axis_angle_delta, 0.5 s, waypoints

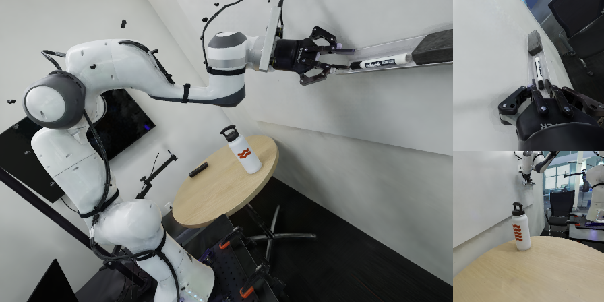R 668 -178 420, 43 -76 -49, -71 5 -70, 30. Camera 269 -598 598, 12 92 -37, 77 -32 -55

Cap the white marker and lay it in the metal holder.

position: -3.0 2.3 3.7; rotation: -0.72 0.41 0.56 0.2; gripper: 2.9
